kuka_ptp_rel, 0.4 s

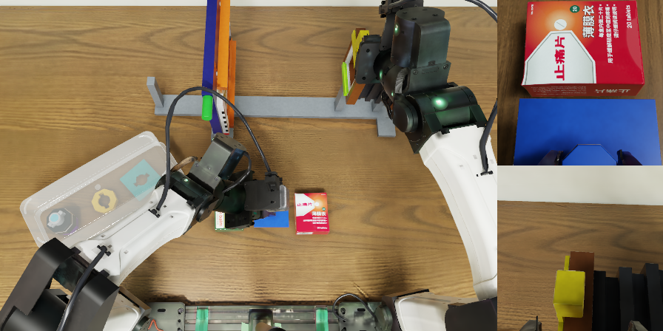R joints 11 85 81 -30 8 4, 446 -188 299, 82 1 -57, 2 -100 1, 34. L joints -35 85 43 -17 36 46, 213 -15 86, 1 -70 -71, -100 0 -1, 20. Camera 22 31 890, 33 -1 -94, 0 -100 1

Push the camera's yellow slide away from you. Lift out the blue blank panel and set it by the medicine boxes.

L: PTP_REL {A1 0.04, A2 2.42, A3 -2.32, A4 4.93, A5 0.00, A6 0.02}
L: GRIP(6.8)
